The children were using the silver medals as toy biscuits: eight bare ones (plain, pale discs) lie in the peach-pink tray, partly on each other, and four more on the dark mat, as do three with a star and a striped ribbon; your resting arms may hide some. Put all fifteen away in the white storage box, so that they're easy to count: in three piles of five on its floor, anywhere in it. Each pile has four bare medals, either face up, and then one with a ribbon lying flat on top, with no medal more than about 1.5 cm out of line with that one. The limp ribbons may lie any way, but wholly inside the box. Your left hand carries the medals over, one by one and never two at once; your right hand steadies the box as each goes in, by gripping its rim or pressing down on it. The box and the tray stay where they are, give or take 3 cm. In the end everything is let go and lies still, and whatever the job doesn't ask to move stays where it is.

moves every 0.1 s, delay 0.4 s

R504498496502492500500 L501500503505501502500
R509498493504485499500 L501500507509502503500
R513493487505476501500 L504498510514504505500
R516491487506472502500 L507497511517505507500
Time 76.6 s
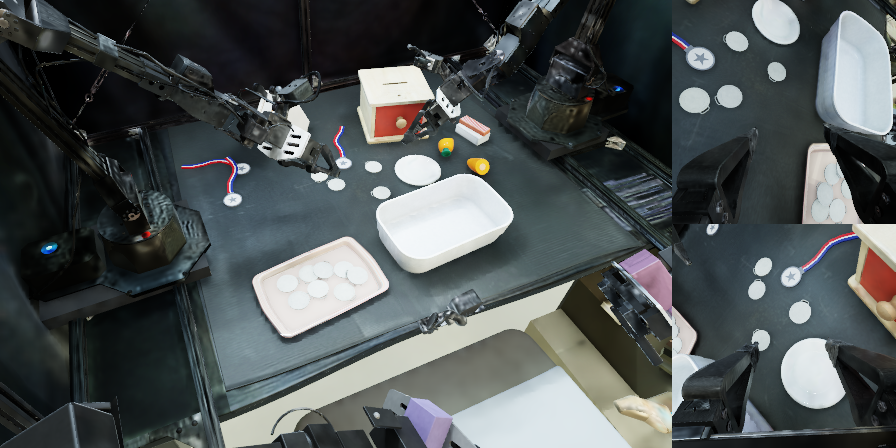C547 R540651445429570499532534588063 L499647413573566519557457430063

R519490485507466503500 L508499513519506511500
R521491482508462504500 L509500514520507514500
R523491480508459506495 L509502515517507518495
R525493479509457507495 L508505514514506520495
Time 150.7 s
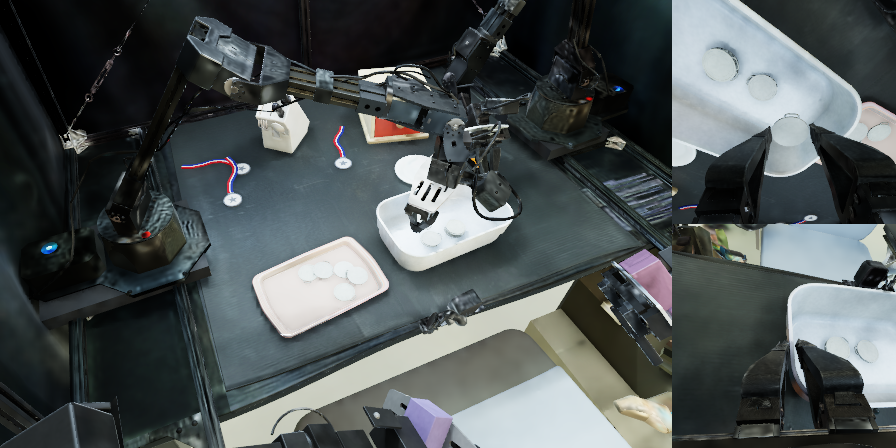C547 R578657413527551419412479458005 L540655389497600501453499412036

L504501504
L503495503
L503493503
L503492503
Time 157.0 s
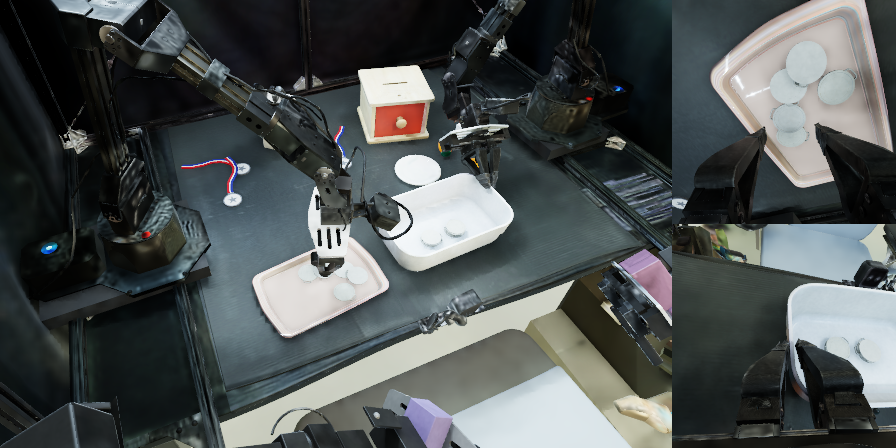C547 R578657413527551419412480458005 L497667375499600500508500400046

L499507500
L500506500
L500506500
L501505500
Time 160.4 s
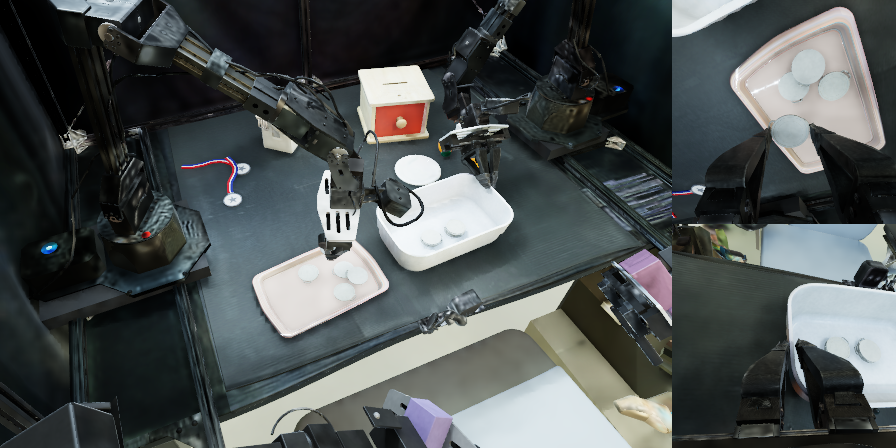C547 R578657413527551419412480458005 L502658378497600500504501400036

L571501520499505497490
L569508519499504497490
L549524512500503497490
L532535506500503497490
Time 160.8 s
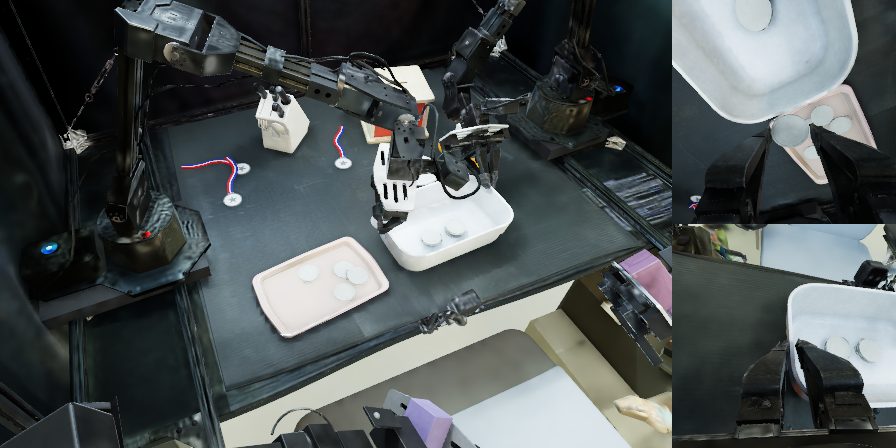C547 R578657413527551419412480458005 L525652386497600501499500400036

L518529500500502497490
L512520497500502496490
L510504496500502496490
L508496496499501496490
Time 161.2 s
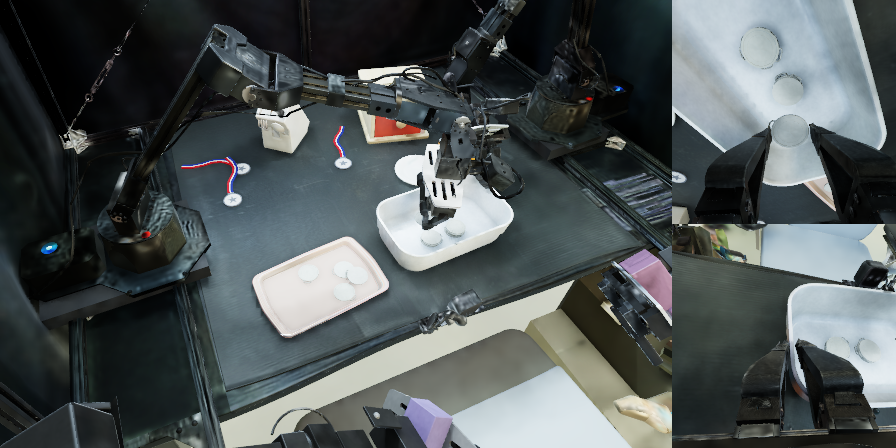C547 R578657413527551419412480458005 L544661394496600500495500400036

L505493496499501497490
L505493496
L504493496
L504492497
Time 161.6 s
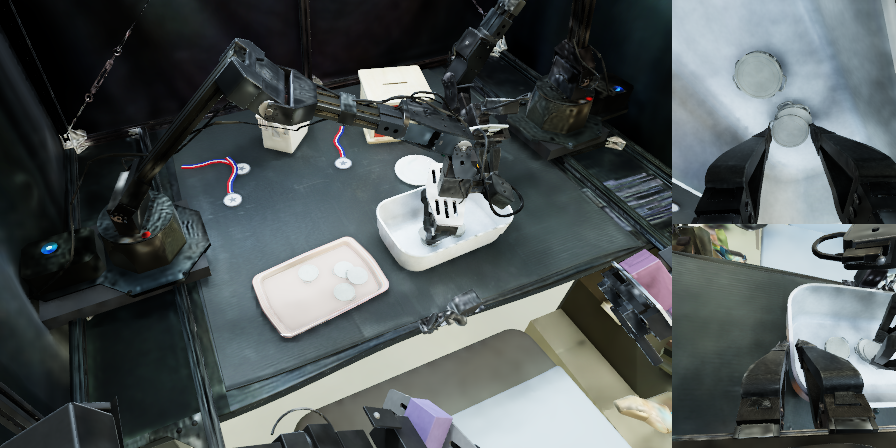C547 R578657413527551419412480458005 L546670394497600501494500400036

L503493496
L503493497
L502494497
L502494497
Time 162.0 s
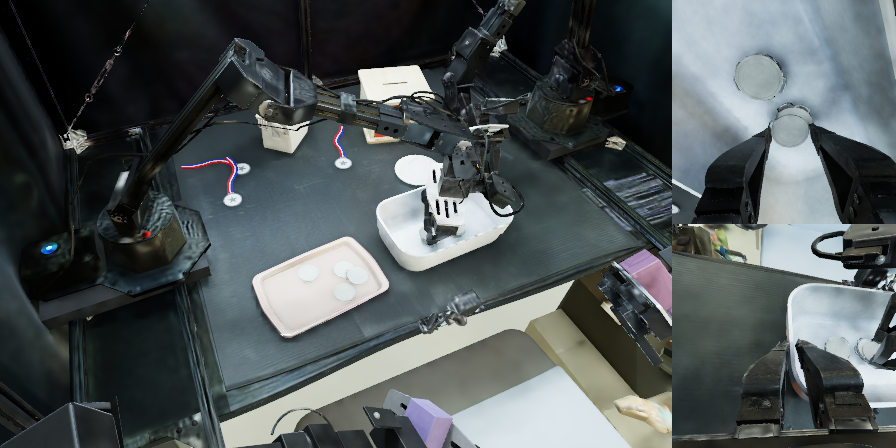C547 R578657413527551419412480458005 L547670394498600500494500400036

L502494498
L501494498
L502496499
L501498499
L501498499
L501498500
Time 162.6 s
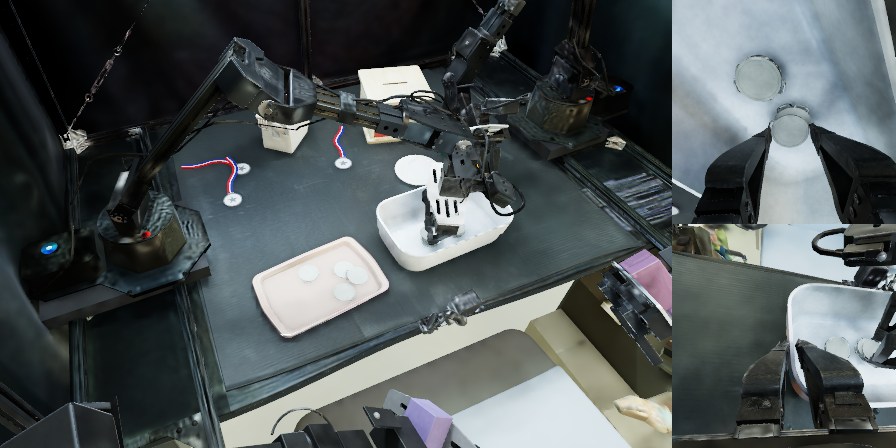C547 R578657413527551419412480458005 L547669394499600500494500400036

hold
hold
L501498501
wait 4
L500504500
L500507500
L501506500500500500514
L499506500500500501512
L498506500500500501508
L498506499
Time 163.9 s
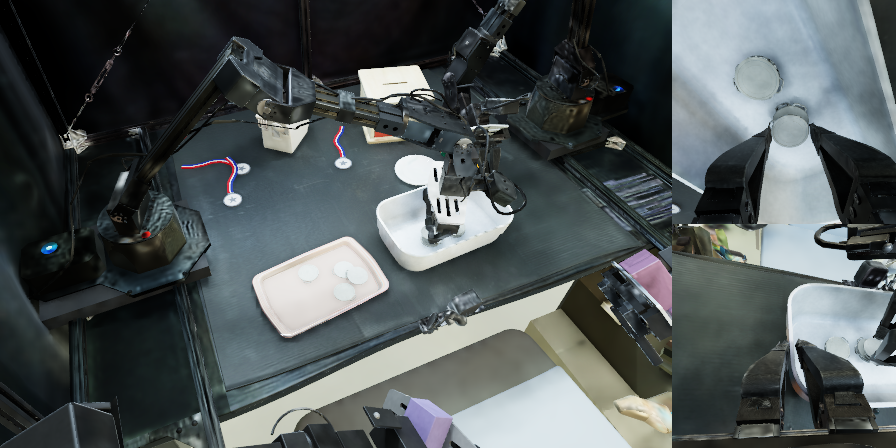C547 R578657413527551419412480458005 L547669394499600500493500400036

L498506499
L497506499
L497497499
L497487499500501502500
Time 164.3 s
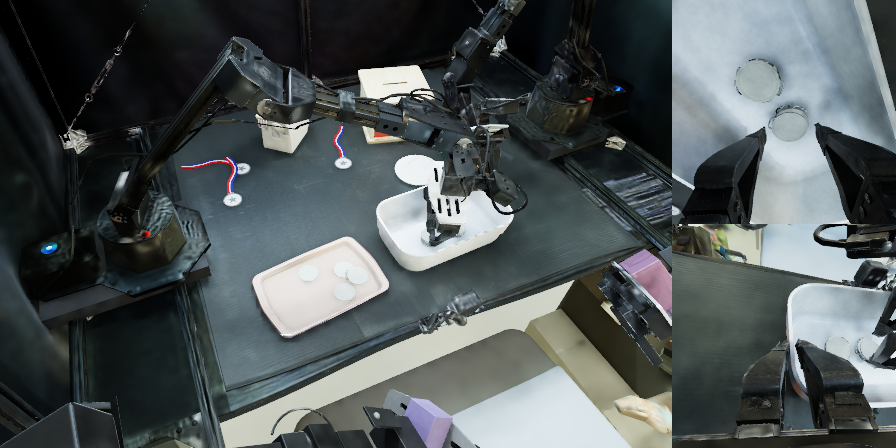C547 R578657413527551419412480458005 L548669394500600500493500400047

L492465498500505501500
L488445496500510499500
L469446488500514498507
L450460482500516499507
L437481478500518500500
